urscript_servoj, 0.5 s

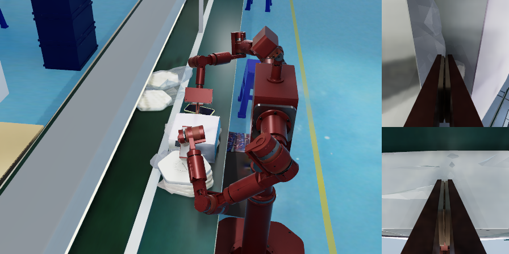R joints -44 28 41 -110 98 75 128, 349 -301 94, 1 56 -83, -100 0 -1, 0. L joints 41 93 -35 -95 -57 78 -74, 353 -24 99, 1 -71 -71, 0 -71 71, 0. Camera 122 1552 1300, 11 -82 -56, -99 -14 0
servoj([-0.7698, 0.4932, 0.7169, -1.9124, 1.7141, 1.3079, 2.2257]) # right
rq_move(255) # right
servoj([0.7233, 1.6269, -0.6082, -1.6647, -0.9911, 1.3628, -1.2969]) # left
rq_move(255) # left

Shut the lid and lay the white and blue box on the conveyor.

servoj([-0.7418, 0.4988, 0.6705, -1.9014, 1.7225, 1.2791, 2.2195]) # right
servoj([0.7215, 1.6312, -0.6107, -1.6534, -0.9980, 1.3585, -1.2914]) # left
